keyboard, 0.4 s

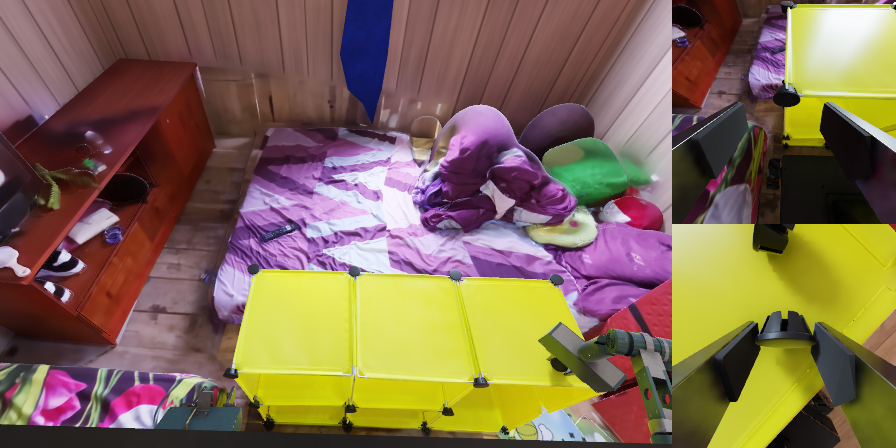R 603 867 273, 22 96 16, 59 0 -81, 39. L -262 830 191, 0 66 75, 100 0 0, 59. Base. Camera 887, 1 76 66, 100 -2 0

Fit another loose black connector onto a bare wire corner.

R> a4 r7 w2 x6
